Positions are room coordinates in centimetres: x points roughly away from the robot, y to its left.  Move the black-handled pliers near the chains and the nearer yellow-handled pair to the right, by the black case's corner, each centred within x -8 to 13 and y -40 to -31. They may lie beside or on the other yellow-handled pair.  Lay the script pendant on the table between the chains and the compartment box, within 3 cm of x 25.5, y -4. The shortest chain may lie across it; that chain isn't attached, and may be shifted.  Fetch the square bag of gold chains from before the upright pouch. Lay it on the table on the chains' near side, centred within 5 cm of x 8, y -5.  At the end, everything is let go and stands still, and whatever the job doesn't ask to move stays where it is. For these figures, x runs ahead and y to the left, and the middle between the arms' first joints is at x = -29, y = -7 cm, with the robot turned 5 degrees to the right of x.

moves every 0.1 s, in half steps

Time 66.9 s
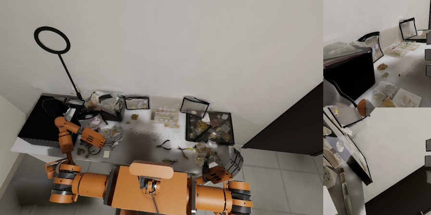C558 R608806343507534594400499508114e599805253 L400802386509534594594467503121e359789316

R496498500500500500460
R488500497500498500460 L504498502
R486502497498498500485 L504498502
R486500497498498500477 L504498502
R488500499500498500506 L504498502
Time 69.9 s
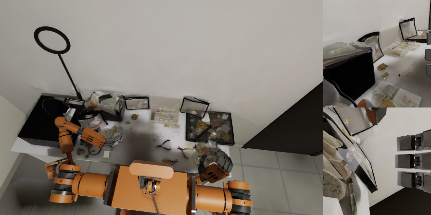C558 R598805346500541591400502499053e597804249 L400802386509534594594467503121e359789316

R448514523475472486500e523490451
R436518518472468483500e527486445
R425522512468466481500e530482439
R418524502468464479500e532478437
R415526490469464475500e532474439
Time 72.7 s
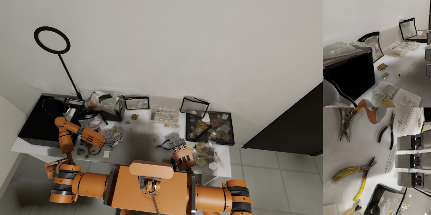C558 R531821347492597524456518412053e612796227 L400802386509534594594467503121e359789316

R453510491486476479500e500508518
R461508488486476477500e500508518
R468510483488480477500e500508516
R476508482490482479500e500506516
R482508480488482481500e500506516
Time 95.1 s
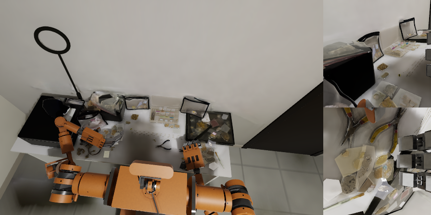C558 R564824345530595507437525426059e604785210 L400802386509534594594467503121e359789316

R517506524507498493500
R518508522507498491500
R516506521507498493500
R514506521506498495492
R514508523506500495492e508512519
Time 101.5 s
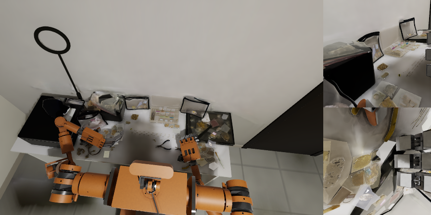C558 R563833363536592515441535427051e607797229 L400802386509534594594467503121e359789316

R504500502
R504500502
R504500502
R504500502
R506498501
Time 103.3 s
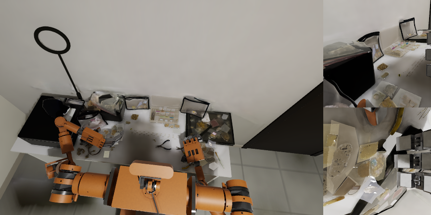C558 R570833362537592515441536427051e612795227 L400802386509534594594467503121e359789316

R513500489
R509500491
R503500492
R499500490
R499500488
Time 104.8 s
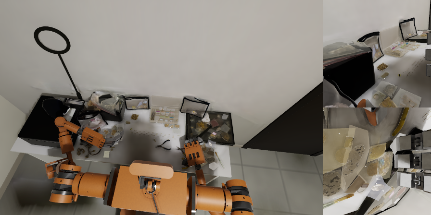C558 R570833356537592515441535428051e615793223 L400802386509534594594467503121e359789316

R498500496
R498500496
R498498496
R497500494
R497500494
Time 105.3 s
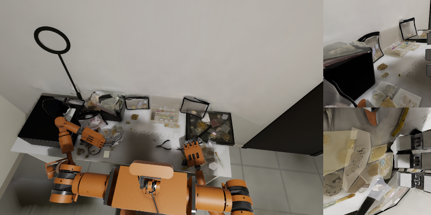C558 R570833355537592515441535428051e615792222 L400802386509534594594467503121e359789316

R498500496
R498500496
hold
hold
hold
hold
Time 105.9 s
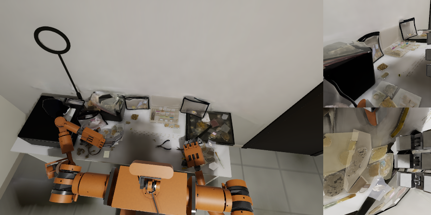C558 R569833354537592515441535428051e614792222 L400802386509534594594467503121e359789316

R500492504
R503484508
R495474507500498500522
R486468503502500500522
R476470500500500500512
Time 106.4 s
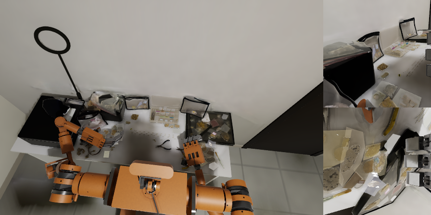C558 R567828355538591515441536428076e611792221 L400802386509534594594467503121e359789316

R470472499500500500505
R476482498
R490492499
R496498500
R496498500
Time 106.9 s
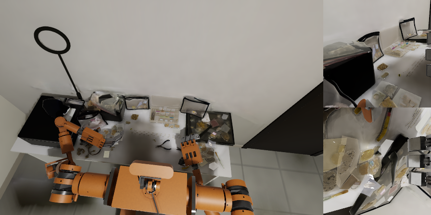C558 R563824355537592516441536428079e606792219 L400802386509534594594467503121e359789316

R494498499
R494498499
R496498500
R496498500
R496498498
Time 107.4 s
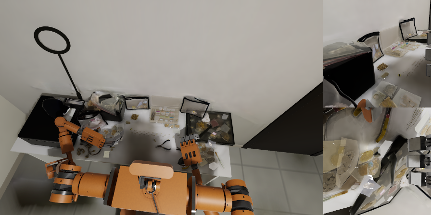C558 R562824355537592515441536428079e604792219 L400802386509534594594467503121e359789316

R496498500
R496498500e483498494
R496496500e483498494
R498496500
R498500498
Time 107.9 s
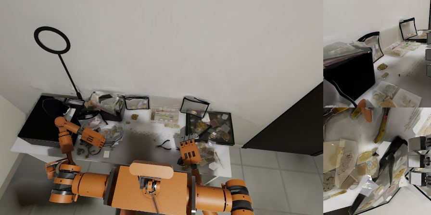C558 R561823355537591516441537428079e603792219 L400802386509534594594467503121e359789316

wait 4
R490500505500496502500e503504508
R464500518499488508500e517516528
R431500529499476514500e534530559
R403502536498466518500e549538586
R395504537495460515500e561538608
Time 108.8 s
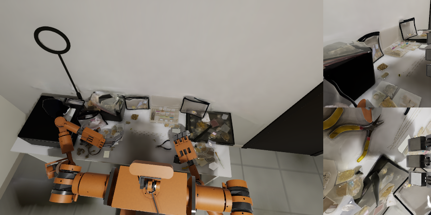C558 R545823361523595520453529417079e610797232 L400802386509534594594467503121e359789316

R397508530491456515500e569528624
R408510527489454511500e574516635
R430518519486454505500e574500635
R453520511482460504500e569486626
R483520516485468495500e563476612
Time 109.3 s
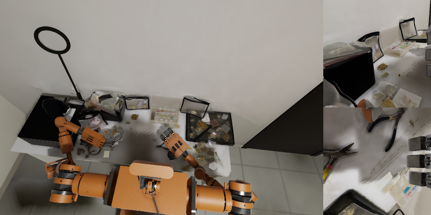C558 R525828365510599514488515402079e628799264 L400802386509534594594467503121e359789316

R493514511484474500500e554470593
R505508512490482497500e546470576
R511504513499490492500e526480542
R503500506e507494513
hold
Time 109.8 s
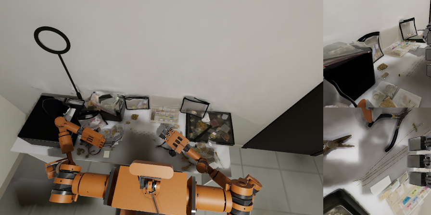C558 R526829368510599509500509400079e636794277 L400802386509534594594467503121e359789316

hold
hold
hold
R500502500
R500504502500502500500
R500504502
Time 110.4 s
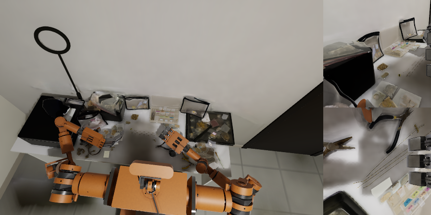C558 R525830367511599508500508400079e635795277 L400802386509534594594467503121e359789316

R498504500500502502500
R498504502
R500504502500502500500e487510487
R500504502e482512480
R503506506504502496500
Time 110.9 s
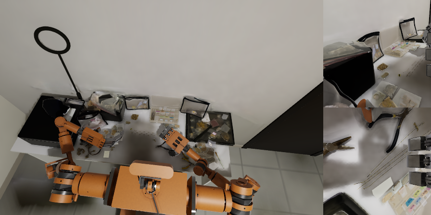C558 R525831368510599508497508400079e634796276 L400802386509534594594467503121e359789316

R502506504
R500504500
R500504500e513492511
R500504500e514490515
R495504494
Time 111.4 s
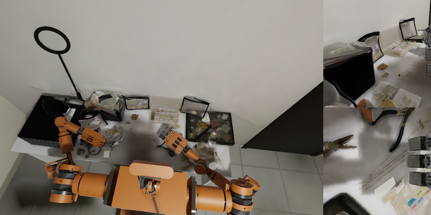C558 R525833368511599508497508400079e634795277 L400802386509534594594467503121e359789316

R496504496
R500506500
hold
hold
R500504500
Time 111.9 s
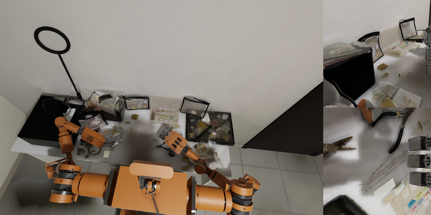C558 R525833368511599508497508400079e635795278 L400802386509534594594467503121e359789316

R500506500
R500504500
hold
R500504500
R500506500
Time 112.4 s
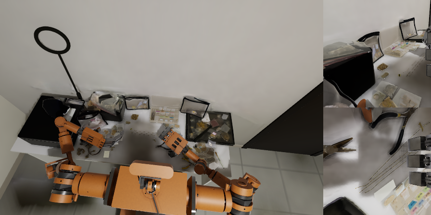C558 R525834368510599508497508400079e636794279 L400802386509534594594467503121e359789316

R500504500
R500500500
hold
hold
hold
R500504500500500500490
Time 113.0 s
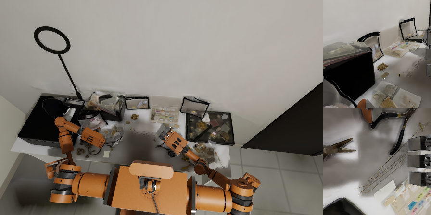C558 R524834368510599508497508400073e636794280 L400802386509534594594467503121e359789316

R500506500500500500490
R502504500
R502504500
R502504500
R500506500
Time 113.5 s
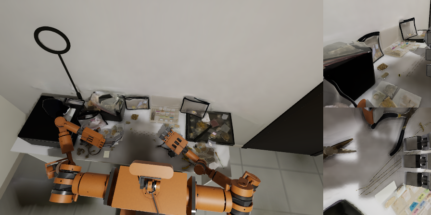C558 R524835368509599507497507400069e637793281 L400802386509534594594467503121e359789316

R500504500
R502504500e493506489
R502506500e493508487
R504506500500500498487
R504506498500500498487
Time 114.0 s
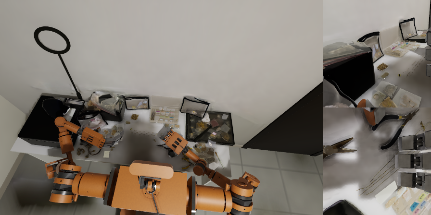C558 R525836368509599507497507400055e636794280 L400802386509534594594467503121e359789316

R504506496
R502504498
hold
hold
hold
hold
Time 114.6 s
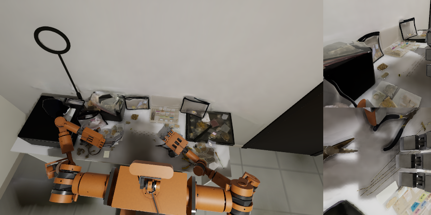C558 R525836368509599507497507400055e636794280 L400802386509534594594467503121e359789316

R502506498496500500493
R504508496494500501493
R504508496494500499494
R504508496494502499493e486512481
R502506498
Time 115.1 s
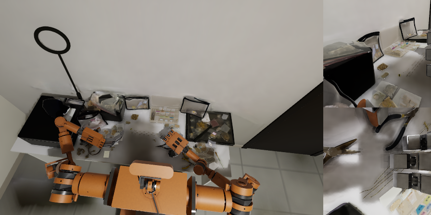C558 R525837367509600503496503400042e635795278 L400802386509534594594467503121e359789316

R500504498496500498500
R502502498
R502498498
R500492500
R500488500
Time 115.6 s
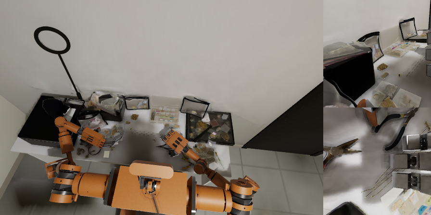C558 R526837367510600500496501400041e633796275 L400802386509534594594467503121e359789316

R500482498504500500500
R500478498508498499500
R500468498506498501500e501500492
R500460500506500501500
R498476498
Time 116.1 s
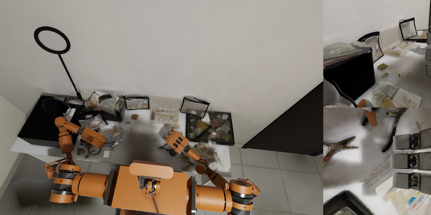C558 R527830367510599506496507400041e632797272 L400802386509534594594467503121e359789316

R500496498
hold
hold
hold
hold
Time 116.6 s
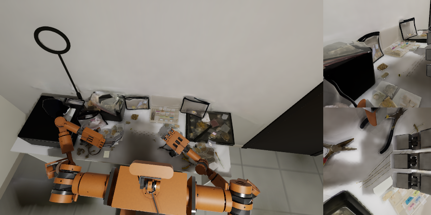C558 R526829366510599507497507400041e631797271 L400802386509534594594467503121e359789316

R504498498500500500540
R506496497502500500540
R508498497502500500517
R508498497
R506498497
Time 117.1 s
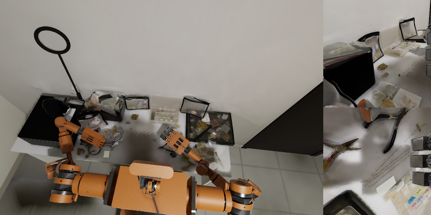C558 R528830365511599507497507400086e633796271 L400802386509534594594467503121e359789316

R506500499
R506500499
R506500499
R504502498
R504502498
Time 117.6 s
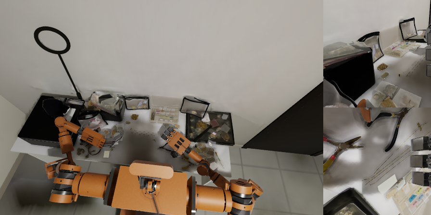C558 R529830365511599507496507400086e635795271 L400802386509534594594467503121e359789316

R504500500
R506500499
R506500499
hold
R502502498
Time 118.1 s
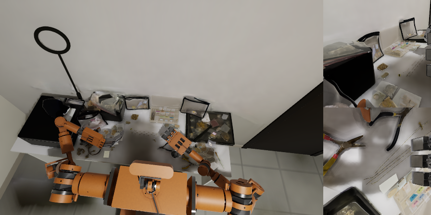C558 R530830365511599507496507400086e637794272 L400802386509534594594467503121e359789316

R502502498
R504502500
R504502500
hold
hold
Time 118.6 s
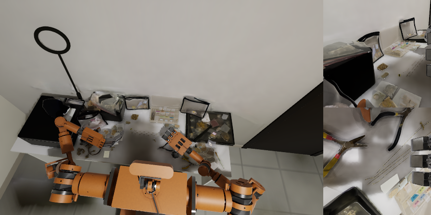C558 R531830365511599507497507400086e638794272 L400802386509534594594467503121e359789316

hold
hold
R498502500
R496502500
R496502500
R498504500
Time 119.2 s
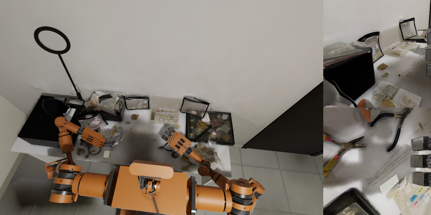C558 R530830365510599507497507400086e638794273 L400802386509534594594467503121e359789316

R496504500
R496504502
R496504500
R496504500
R496502500
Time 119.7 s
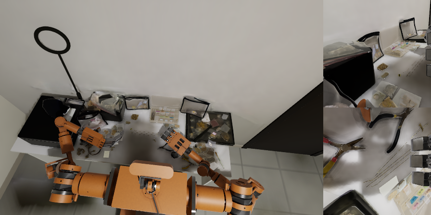C558 R529831365510599507497507400086e638794273 L400802386509534594594467503121e359789316

R498502502
R500504500
R500504500
R500504500
R500504500
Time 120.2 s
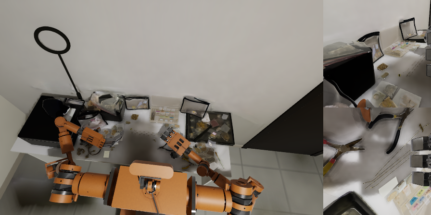C558 R528832365510599507497508400086e638794274 L400802386509534594594467503121e359789316

R500506500
R500506502
R500506502
R500504500
R500504500
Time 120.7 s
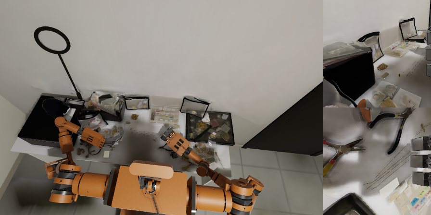C558 R528833365510599507497508400086e639793276 L400802386509534594594467503121e359789316

R500506500
R500506500
R500504500
R500504500
R500506500
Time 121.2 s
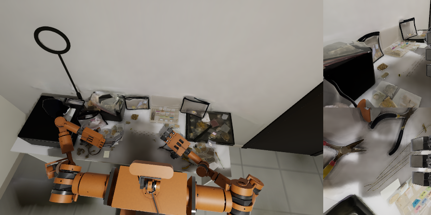C558 R528834365510599507497507400086e639792277 L400802386509534594594467503121e359789316

R500506502
R500500500
R500500500
hold
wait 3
R504500502500500500495
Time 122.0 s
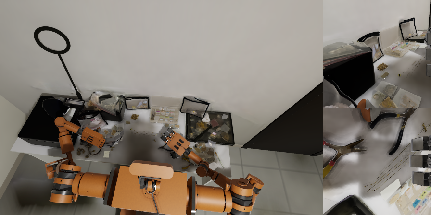C558 R528834365509599507497507400083e640792277 L400802386509534594594467503121e359789316

R506500503500500500495
R506500503
R504502502500500500495
R502506500
R502506500
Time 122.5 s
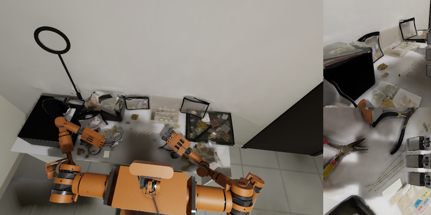C558 R529835365509599506497506400076e641791279 L400802386509534594594467503121e359789316

R502506500e495506492
R502506500e493508489
R502506500502500498496
R502504500
R502506500
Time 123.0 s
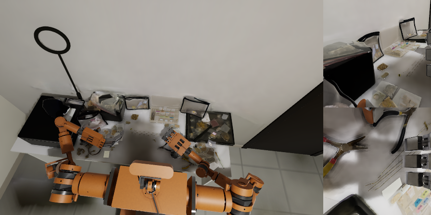C558 R529835365508599507497507400071e640792278 L400802386509534594594467503121e359789316

R500506500
R500506500
R504506498500500498493
R504506498500500498493e495506486
R504504498e493506487
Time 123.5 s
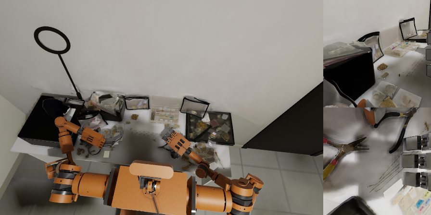C558 R529836365508599506497506400064e640792277 L400802386509534594594467503121e359789316

R502502498500500498491
R504506496498500500492
R502504496
hold
hold
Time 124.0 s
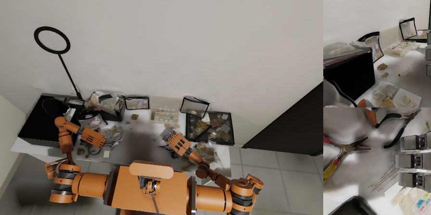C558 R530836365508599506496506400055e640792277 L400802386509534594594467503121e359789316

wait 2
R500504500
R502506498
R502506498
R502506498
R502506498498500498493
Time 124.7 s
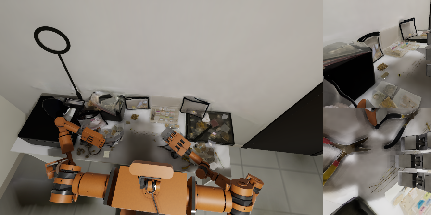C558 R530836365508600505496506400051e640792277 L400802386509534594594467503121e359789316

R502508498496500498493
R504508498494500499495
R504506496494500499493e490508485
R502506496e491508487
R500504498
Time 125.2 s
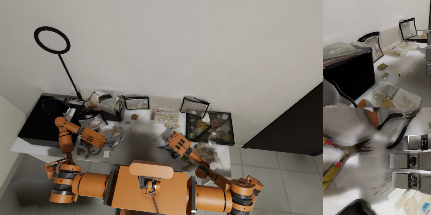C558 R530837364508600501496502400041e639793275 L400802386509534594594467503121e359789316

R502504500498500498500
R502504500
R502504498
R502504498
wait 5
R502500500
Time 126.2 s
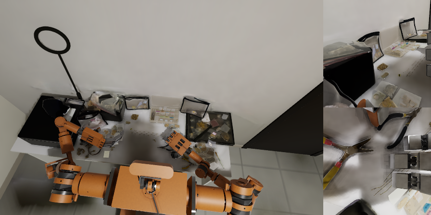C558 R530837364508600501496501400041e638794274 L400802386509534594594467503121e359789316

R500496500
R500492498
R500490498
R500488500
R500488500
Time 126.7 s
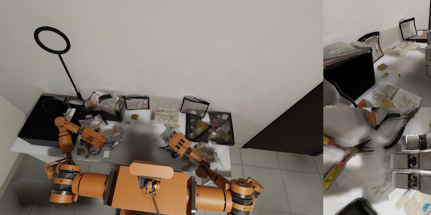C558 R531836364509600500496500400041e638794273 L400802386509534594594467503121e359789316

R500482498502500500500
R500478500506500499500
R500470500508498499500
R500462500506498499500
R500476500
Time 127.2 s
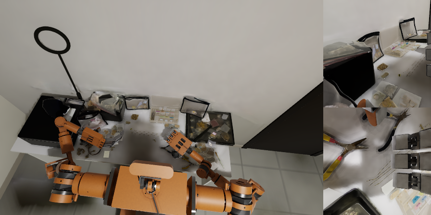C558 R531829364510599505497505400041e638794271 L400802386509534594594467503121e359789316

R500494500
hold
hold
hold
hold
R504502496500508500540
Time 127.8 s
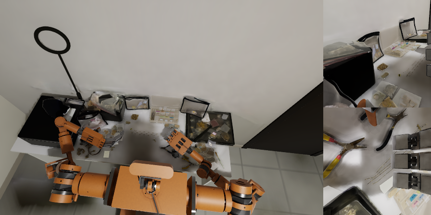C558 R531828364510599505496505400055e636795269 L400802386509534594594467503121e359789316

R507502491500514498540
R505502489500514498520
R505502491500512498506
R505502491498512498500
R505502491498512498500
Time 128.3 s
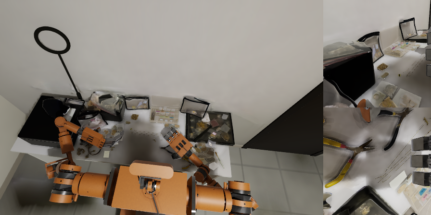C558 R533830362513599503484505401087e623800254 L400802386509534594594467503121e359789316

R503502494500510500500
R503504492500508500500
R503500494500508498500
R504500496500508498500
R502500496500506500500
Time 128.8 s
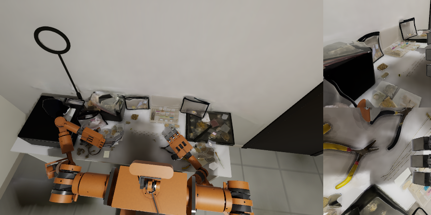C558 R534830360515599502477505403088e615801245 L400802386509534594594467503121e359789316

R502500496500506500500
R502500496500506500500
R502502498
R502502496500504498500
R504500496500506498500
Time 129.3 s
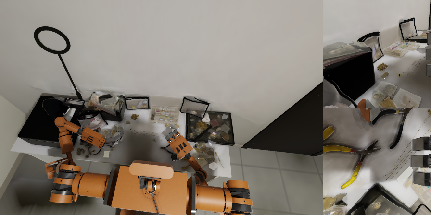C558 R535830359515599501472506404087e610801241 L400802386509534594594467503121e359789316

R502500496498506500500
R502500496500506500500
R502500496500506500500
R502500496500506500500
R504500498500506498500
